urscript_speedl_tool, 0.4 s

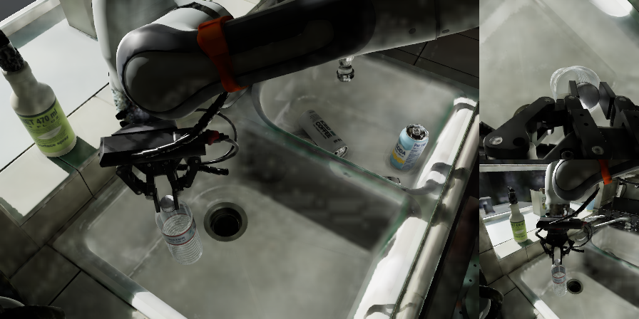R -121 575 342, 7 94 -33, -99 2 -16, 27. Camera 668, 0 80 60, 100 0 0

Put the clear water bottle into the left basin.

speedl(in_tool([-0.099, -0.005, 0.188, 0.15, -0.01, -0.44]), a=5)
rq_move(254)
